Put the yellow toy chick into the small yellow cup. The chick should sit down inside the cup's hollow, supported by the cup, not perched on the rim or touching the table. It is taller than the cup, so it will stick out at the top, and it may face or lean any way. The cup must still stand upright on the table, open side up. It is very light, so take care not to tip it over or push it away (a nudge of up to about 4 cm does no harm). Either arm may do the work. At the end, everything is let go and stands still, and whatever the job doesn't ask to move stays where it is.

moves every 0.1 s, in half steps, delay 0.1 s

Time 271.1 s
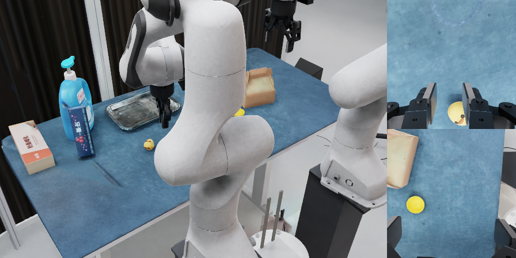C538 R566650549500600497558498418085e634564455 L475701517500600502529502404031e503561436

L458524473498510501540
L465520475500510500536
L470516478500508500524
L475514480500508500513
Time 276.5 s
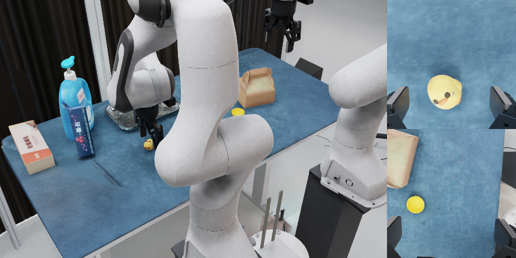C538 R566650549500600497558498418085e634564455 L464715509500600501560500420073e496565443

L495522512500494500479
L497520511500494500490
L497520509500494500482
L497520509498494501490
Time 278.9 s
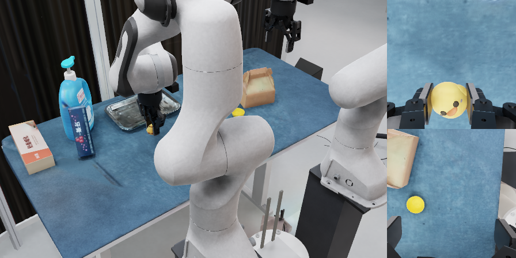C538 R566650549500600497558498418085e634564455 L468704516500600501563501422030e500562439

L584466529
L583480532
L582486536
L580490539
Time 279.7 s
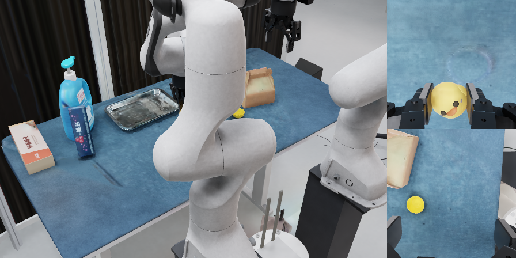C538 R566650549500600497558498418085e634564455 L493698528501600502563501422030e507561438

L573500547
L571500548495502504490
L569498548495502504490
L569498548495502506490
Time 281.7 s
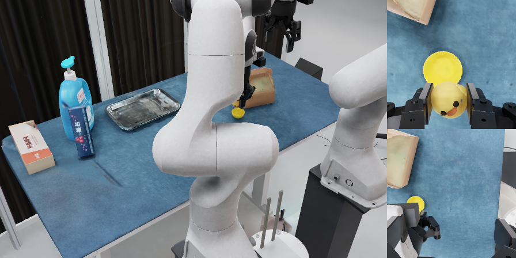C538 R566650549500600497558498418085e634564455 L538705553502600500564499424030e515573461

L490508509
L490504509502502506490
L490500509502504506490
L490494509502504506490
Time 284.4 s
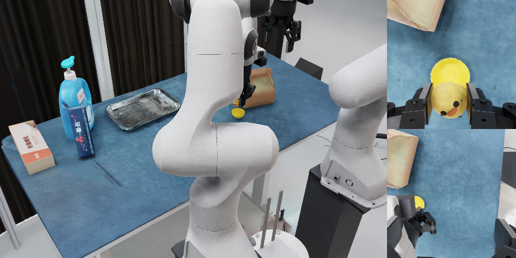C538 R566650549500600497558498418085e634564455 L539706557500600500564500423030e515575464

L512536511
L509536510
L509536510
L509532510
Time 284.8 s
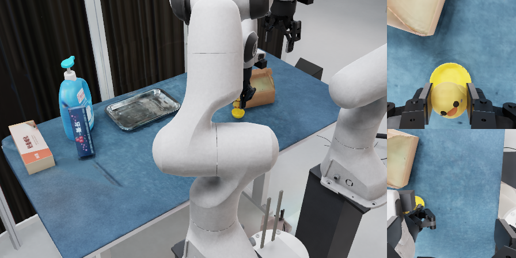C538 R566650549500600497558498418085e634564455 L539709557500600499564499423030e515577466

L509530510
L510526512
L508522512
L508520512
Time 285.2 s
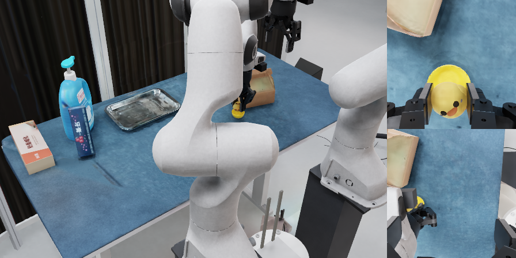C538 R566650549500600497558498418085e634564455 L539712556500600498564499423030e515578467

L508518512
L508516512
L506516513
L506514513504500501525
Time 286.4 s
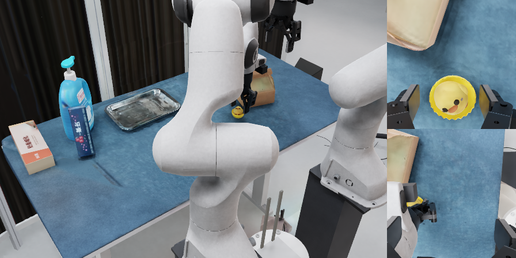C538 R566650549500600497558498418085e634564455 L540714558500600500564501423055e516580469

L501496496
L501496496
L501496496
L501468496500500500505
L499438496500500500505
L488400487500500500518
L476370476498500499513
L463372461498500499525
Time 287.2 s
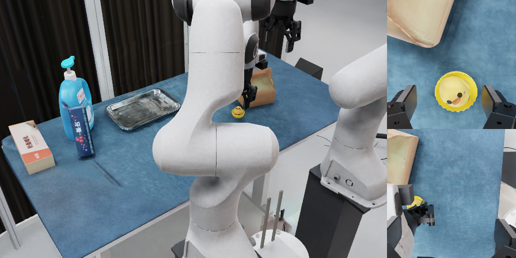C538 R566650549500600497558498418085e634564455 L539708559499600501564502423066e516577466

L452386445497502497514
L463430446496502495512
L479466452496502495500
L495492464496502495500
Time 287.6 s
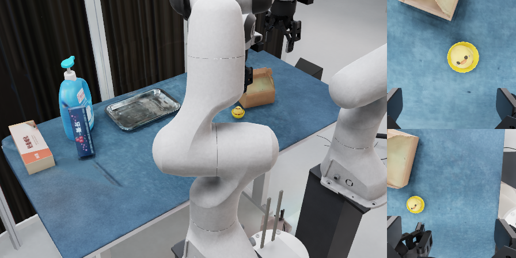C538 R566650549500600497558498418085e634564455 L533692557497600502565503424085e515570456

L507504473496504493500
L511506480496504493500
L508502485498504492500
L503500489
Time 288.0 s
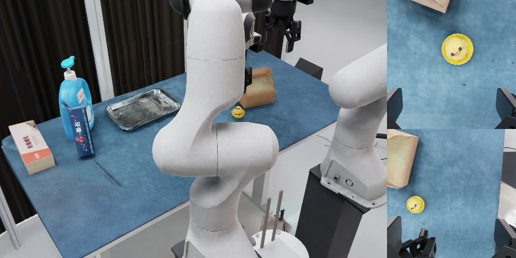C538 R566650549500600497558498418085e634564455 L533692554498600501564502423085e514568454

L500498494
L499496496
L499494498
L502496499
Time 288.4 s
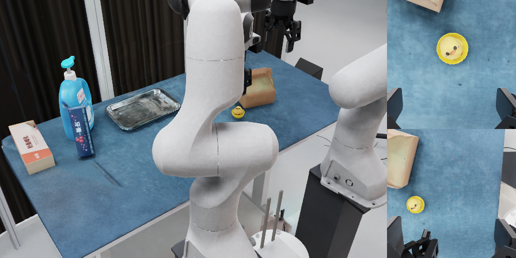C538 R566650549500600497558498418085e634564455 L533692553500600500563500423085e514568454

hold
hold
hold
hold
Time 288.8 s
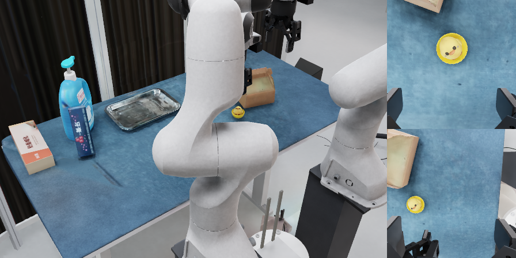C538 R566650549500600497558498418085e634564455 L533691553500600500563500422085e514568453

hold
hold
hold
hold
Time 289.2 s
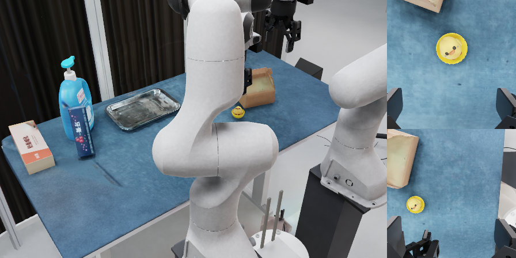C538 R566650549500600497558498418085e634564455 L533691553500600500563500422085e514568453

hold
hold
hold
hold
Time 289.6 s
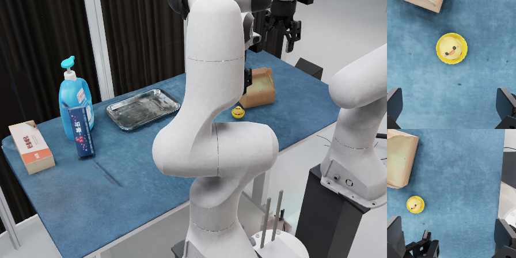C538 R566650549500600497558498418085e634564455 L533691553500600500563500422085e514568453

hold
hold
hold
hold
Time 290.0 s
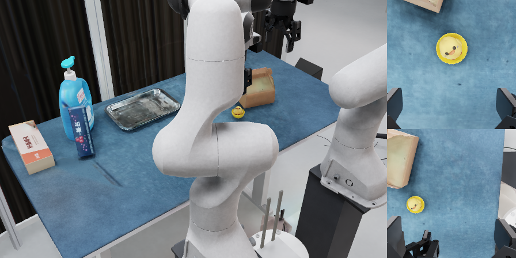C538 R566650549500600497558498418085e634564455 L533691553500600500563500422085e514568453

done
